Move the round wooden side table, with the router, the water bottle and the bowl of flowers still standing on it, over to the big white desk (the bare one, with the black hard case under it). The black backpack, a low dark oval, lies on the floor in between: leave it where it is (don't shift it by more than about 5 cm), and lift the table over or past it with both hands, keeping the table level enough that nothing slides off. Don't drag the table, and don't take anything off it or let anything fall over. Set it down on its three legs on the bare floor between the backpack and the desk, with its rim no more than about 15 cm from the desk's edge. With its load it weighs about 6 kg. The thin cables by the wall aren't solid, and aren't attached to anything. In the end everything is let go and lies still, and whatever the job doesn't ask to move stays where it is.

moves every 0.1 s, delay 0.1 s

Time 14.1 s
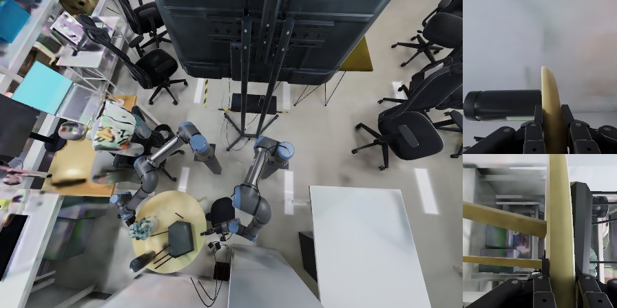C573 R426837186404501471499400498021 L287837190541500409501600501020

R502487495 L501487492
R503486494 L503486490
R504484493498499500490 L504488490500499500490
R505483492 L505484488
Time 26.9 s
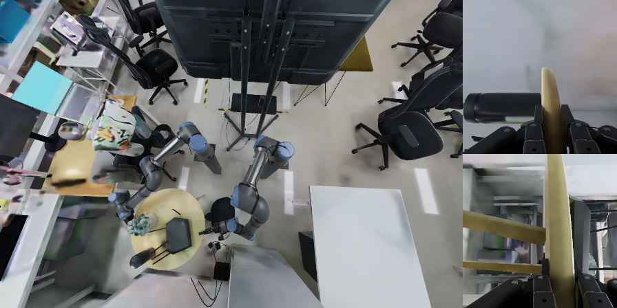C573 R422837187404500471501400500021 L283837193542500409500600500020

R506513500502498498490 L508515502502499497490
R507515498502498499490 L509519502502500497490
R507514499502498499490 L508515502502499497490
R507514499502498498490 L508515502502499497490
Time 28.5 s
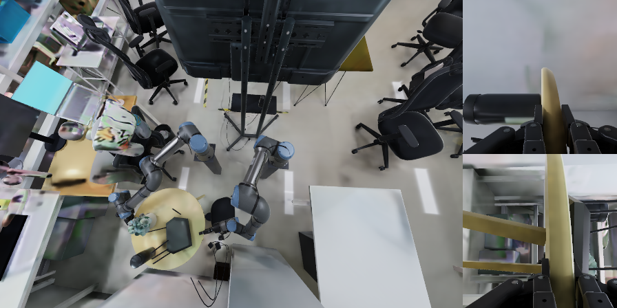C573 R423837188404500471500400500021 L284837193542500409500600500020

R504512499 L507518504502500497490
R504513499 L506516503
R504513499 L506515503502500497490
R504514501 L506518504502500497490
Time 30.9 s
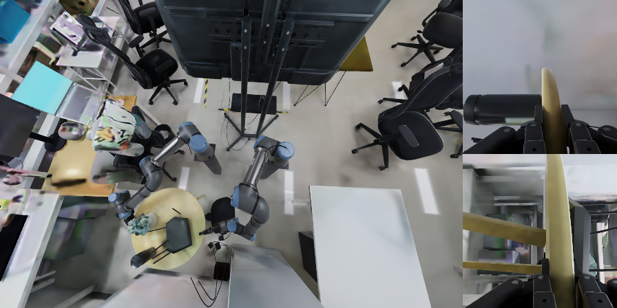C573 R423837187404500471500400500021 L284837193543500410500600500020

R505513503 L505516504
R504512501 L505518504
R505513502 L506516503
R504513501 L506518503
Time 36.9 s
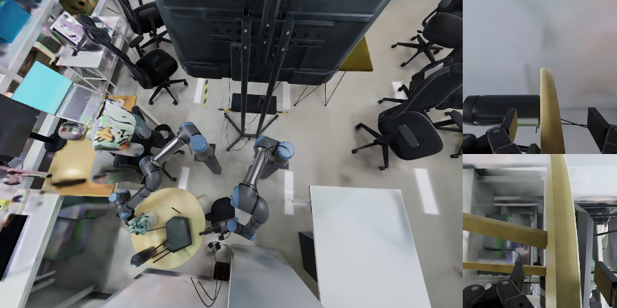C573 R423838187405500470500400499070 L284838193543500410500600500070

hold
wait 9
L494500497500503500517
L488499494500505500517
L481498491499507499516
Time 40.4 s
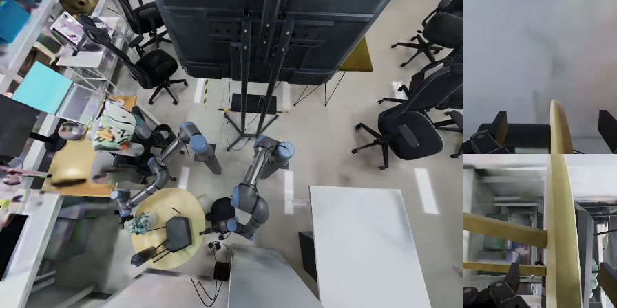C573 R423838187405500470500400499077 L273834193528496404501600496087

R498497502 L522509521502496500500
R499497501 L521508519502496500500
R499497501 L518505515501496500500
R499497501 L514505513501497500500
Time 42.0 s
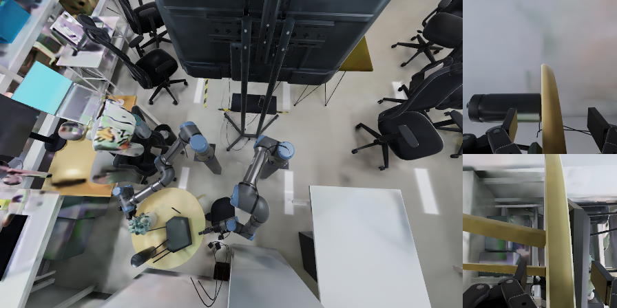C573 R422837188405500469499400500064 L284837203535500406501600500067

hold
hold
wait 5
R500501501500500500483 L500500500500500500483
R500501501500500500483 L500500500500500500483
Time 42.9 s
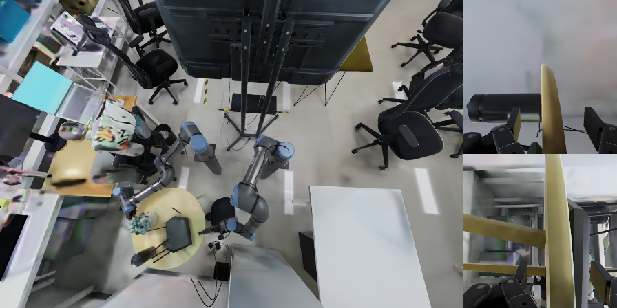C573 R422837188405500469499400500063 L284837203535500406501600500064

R500500500501500500484 L500500500500500500484
hold
hold
hold
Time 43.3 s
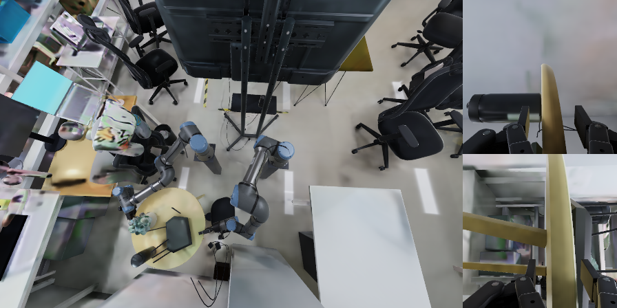C573 R422837188405501469499400499046 L284837203535500406501600500047

hold
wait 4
R500499500500500500489 L500500500500500500489
R500500500500500500489 L500500500500500500489
R500500500500500500489 L500500500500500500490
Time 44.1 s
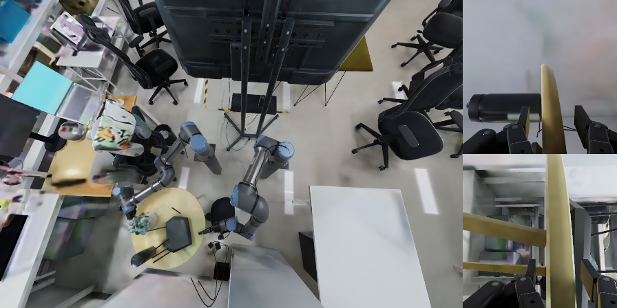C573 R422837188405501470499400500041 L284837203535500406501600500041

hold
hold
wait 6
R500501500500500500494 L500500500500500500494
R500501500500500500494 L500500500500500500494
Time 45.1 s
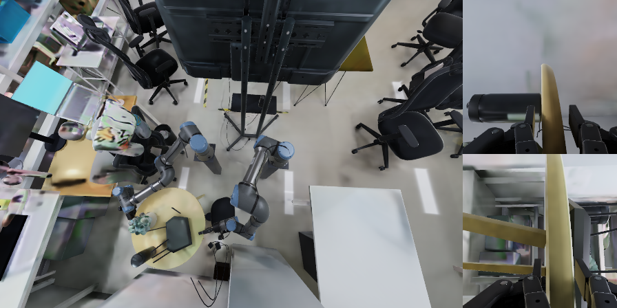C573 R422837188405501470499400500035 L284837203535500406501600500036

R500500500500500500494 L500500500500500500494
hold
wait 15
R500500500500500500495 L500500500500500500495
R500500500500500500495 L500500500500500500495
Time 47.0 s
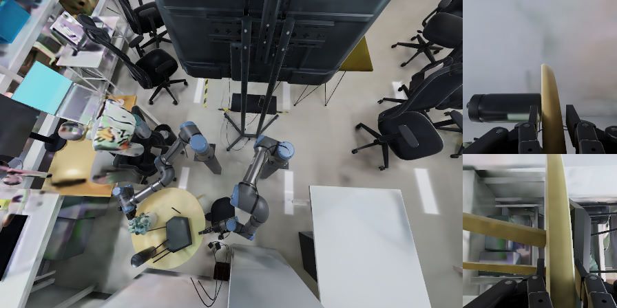C573 R422837188405501470499400500029 L284837203535500406501600500030

R500500500500500500495 L500500500500500500495
hold
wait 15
R500500500500500500495 L500500500500500500495
R500500500500500500495 L500500500500500500495
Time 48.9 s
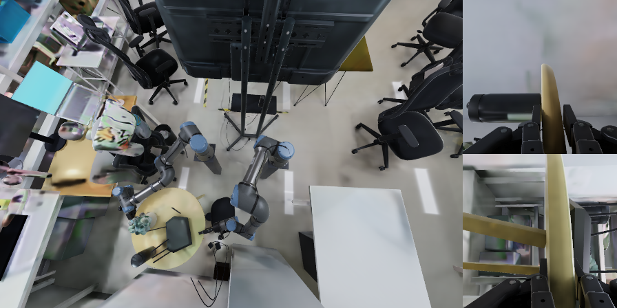C573 R422837188405501470499400500024 L284837203535500406501600500024

R500500500500500500495
hold
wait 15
R500500500499500500492 L500500500500500500493
R500500500499500500492 L500500500500500500493
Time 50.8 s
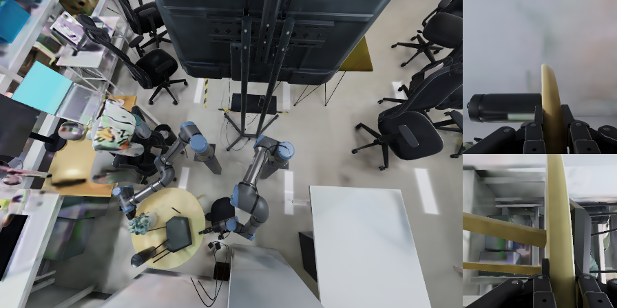C573 R422837188405501470499400499021 L284837203535500406501600500020

R500500500499500500492 L500500500500500500493
hold
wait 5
L500500500500500500487
hold
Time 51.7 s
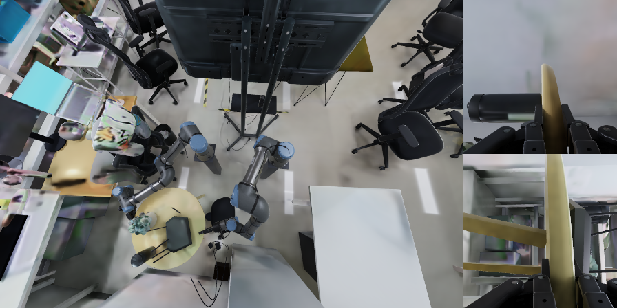C573 R422837188405501470499400500021 L284837203535500406501600500020

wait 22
R500499500
L500499500
R500498499
R499498499 L500498500
R499498499 L500498500
R499497498 L499497500
R499497498499500501490 L499497500
R499497498 L499497499
R499496498 L499496499
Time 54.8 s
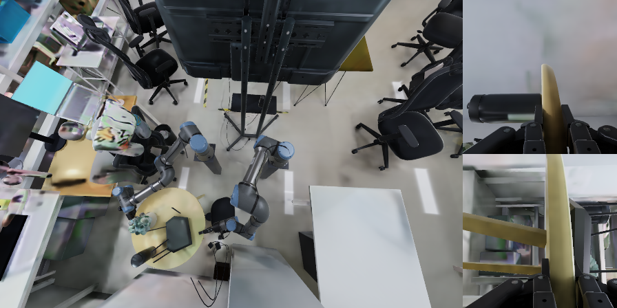C573 R422837188405501470499400500021 L284837203535500406501600500020

R499496498 L499496499
R499495498 L499495499
R499495498 L499495499
R499495497 L499495499499500501490
R499495497 L499495499
R499495497 L498495499
R499494497498500500490 L498495499
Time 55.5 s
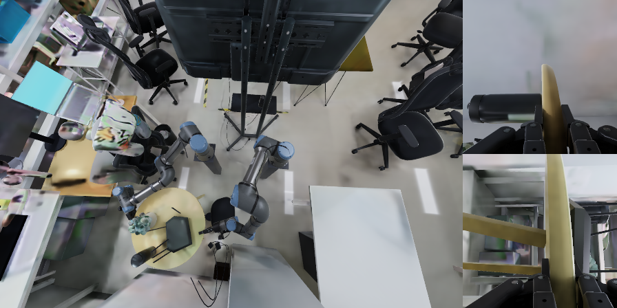C573 R422837188405500470500400500021 L284837203535500406501600500020

R499494497 L499494499
R499494497 L499494499
R499493497 L499493499
R499493497 L499495499
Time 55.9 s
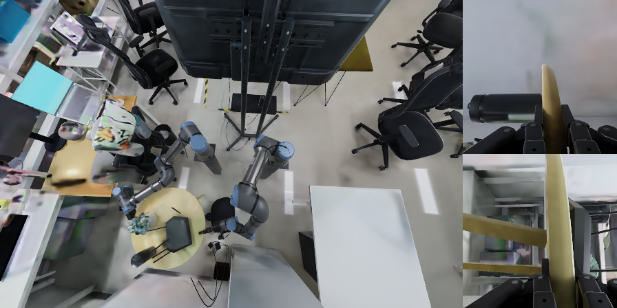C573 R422837188405501470499400501021 L284836203535500406501600500020

R499492497 L499494499
R499492497 L499494499
R499491497 L499492499
R499491497 L499492499
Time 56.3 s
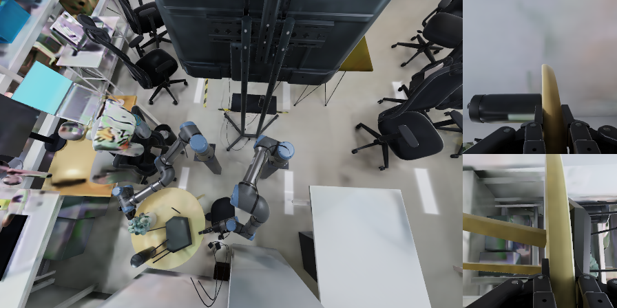C573 R422836188405501470499400501021 L284836203535500406501600500020

R499491497 L499491499
R499491497 L499491499
R499490497 L499491499
R499490497 L499490499
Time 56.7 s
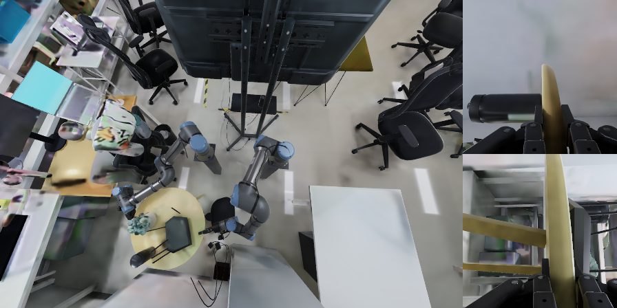C573 R422835188405500470499400501021 L284835203535500406501600500020

R499490498 L499490499
R499490498 L499489499
R499491498 L499490499
R498491497 L498490499
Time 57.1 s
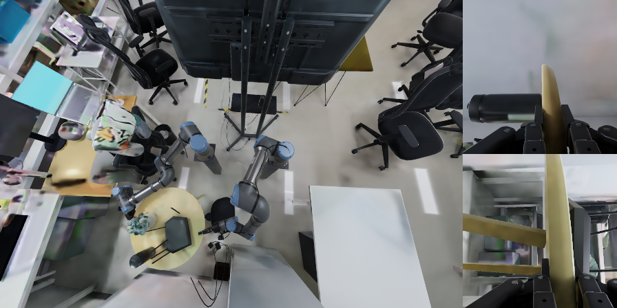C573 R422833188405500470499400501021 L284834203535500406501600500020

R498492497 L498491499
R499492497 L499491499
R499492498 L499492499
R499492498 L499492499
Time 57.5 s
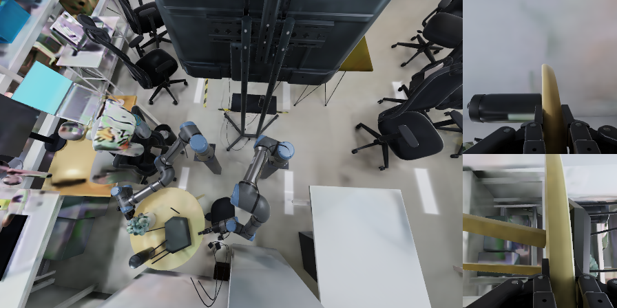C573 R422832188405500470499400501021 L284832203535500406501600500020

R499493498 L499494499
R499494497 L499494499
R499494498 L499494499
R499494498 L499494499
R499494498 L499494499
R498495497 L498494499
R498495497 L498495499
R498495497 L499495499
R499496498 L499495499
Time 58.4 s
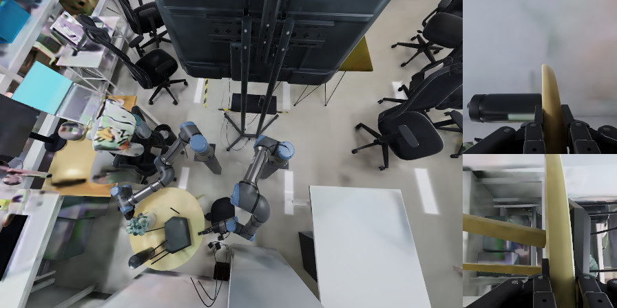C573 R422831188405500470499400501021 L284832203535500406501600500020

R499496498 L499495499
R499496498 L499496500
R499496498 L499496500
R499496498 L499496499
R499496498 L499496499
R499496498 L499496500
R499496498 L499496500
R499496498 L499496499
R499496498 L499496499
R499496498 L499496499
R499496498 L499496500
R499496498 L499496499
R499496498 L499496499
R499496497 L499496498
R500496496 L500496498
R501496495 L501496496
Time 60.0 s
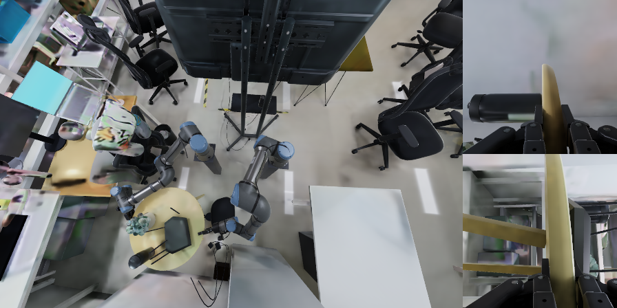C573 R422831188405500470499400501021 L284832202535500406501600500020

R502496493 L502495494
R503496491 L503496492
R503497490 L503497492
R505498489 L505496490
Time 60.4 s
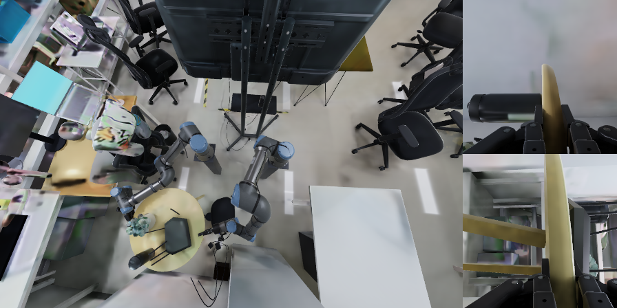C573 R423831186405500470499400501021 L285831201535500406501600500020

R505498488 L505496489
R506498486 L506497487
R506498486 L506498488
R507498486 L506498487
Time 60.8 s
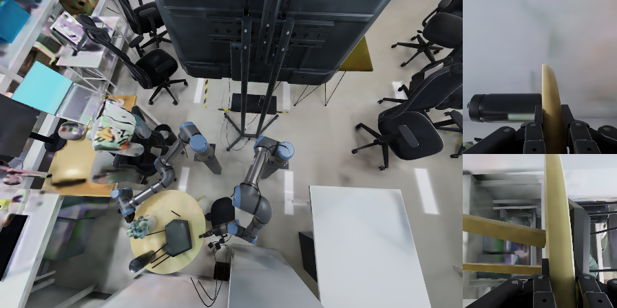C573 R425830182405500470499400501021 L287831197535500406501600500020

R507498486 L506497488
R506498486 L506497487
R506498486 L506496488
R506498486 L506497487
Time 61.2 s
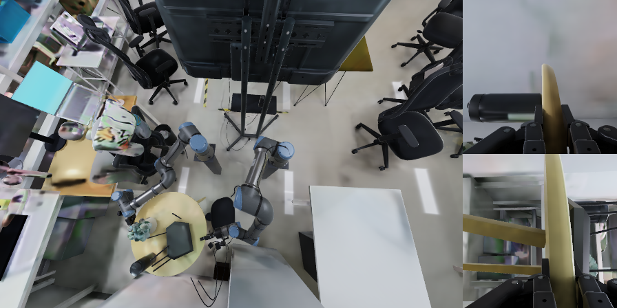C573 R427830178405500470500400501021 L289831193535500406501600500020

R507498486 L506497487
R507498486 L506497487
R507498486 L506496487
R506498486 L506496487
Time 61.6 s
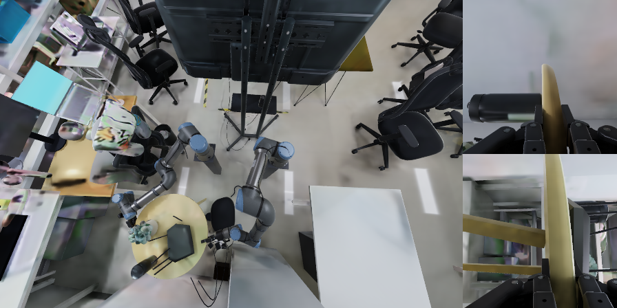C573 R429830174405500470500400501021 L291831189535500406501600500020

R506498486 L506496487
R506498486 L506496487
R506498486 L506496487
R507498486 L506495487
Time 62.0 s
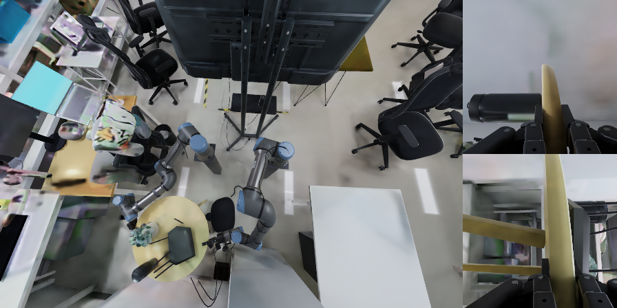C573 R432830170405500470500400501021 L294832184535500406501600500020

R507498487 L506494487
R506498487 L506494486
R506498486 L505494486
R506498486 L505494486
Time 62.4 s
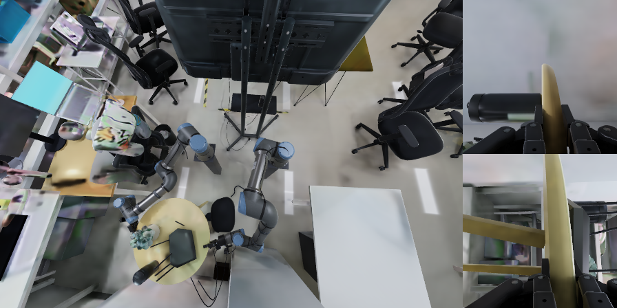C573 R434830165405500470500400501021 L296832180535500406501600500020

R507498486 L506493486
R506498487 L506493487
R506498487 L505494487
R505498488 L504494488
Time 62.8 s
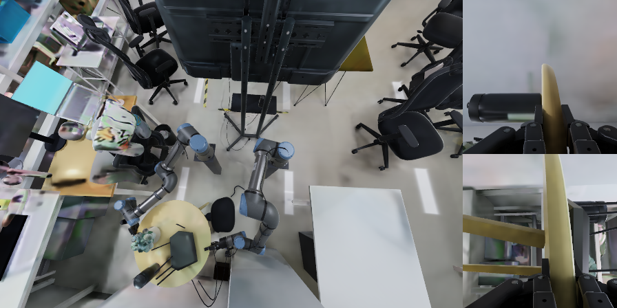C573 R436830161405500470500400501021 L298832176535500406501600500020

R505498489 L504494488
R504498490 L503493490
R504498492 L503493491
R503498493 L502493493
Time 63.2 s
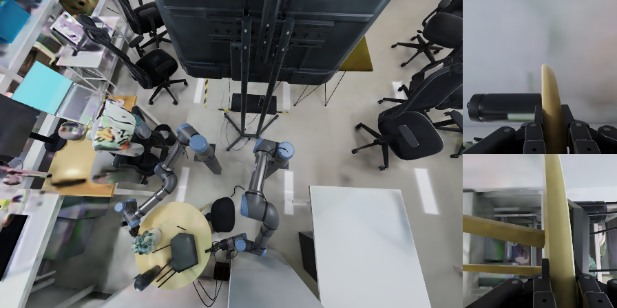C573 R438830158405500470500400501021 L300832173535500406501600501020

R502498494 L501493494
R501498496 L500493496
R500498497 L500493497
R501498498 L500493498
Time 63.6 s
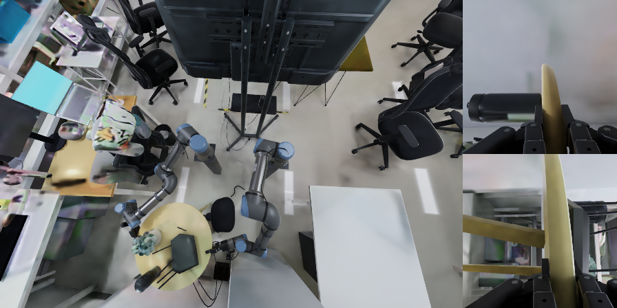C573 R439830157405500470500400501021 L301832172535500406501600501020

R500498498 L499494498
R500498498 L499495498
R500498498 L499495498
R500498498 L499494498
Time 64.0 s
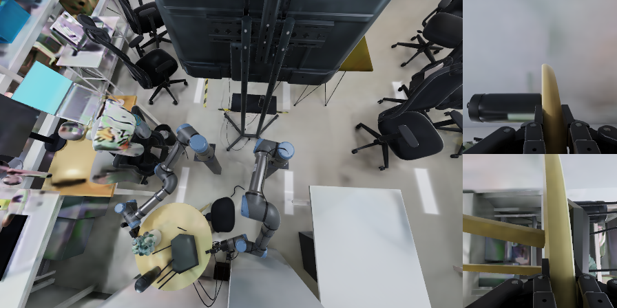C573 R439830157405500470500400501021 L301832172535500406501600501020

R500498498 L499493498
R500498498 L499493498
R500498498 L499493498
R500498498 L499493498
R500498498 L499493498
R500498498 L499493498
R500498498 L499493498
R500498498 L499493498
R500498498 L499494498
R500499498 L499494498
R500500498 L499495498
R500501498 L499496498
R500502498 L499497498
R500502498 L499498498
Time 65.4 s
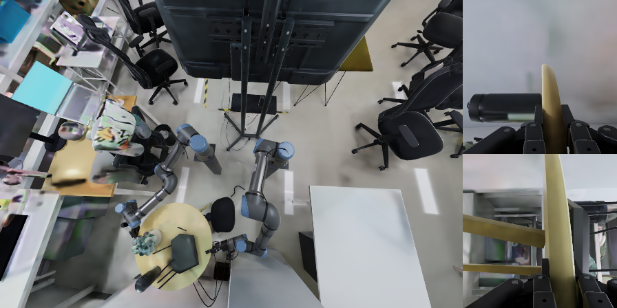C573 R439831157405500470500400501021 L301832172535500406501600500020

R500503498 L499499498
R500503498 L499499499
R500503498 L499499499
R500503498 L499499499
